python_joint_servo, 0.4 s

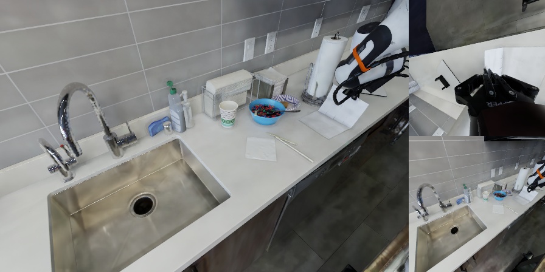R joints 0 33 -40 -114 -3 157 -21, 505 -458 134, 0 -45 -89, 14 88 -45, 9. Camera 167 505 623, 66 -36 -66, -51 -86 -5
arm.servo_j([-0.006, 0.578, -0.690, -1.990, -0.059, 2.737, -0.375])
arm.gripper.move(0.009)

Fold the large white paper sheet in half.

arm.servo_j([0.454, 0.573, -1.019, -2.246, -0.270, 2.891, -0.037])
arm.gripper.move(0.000)
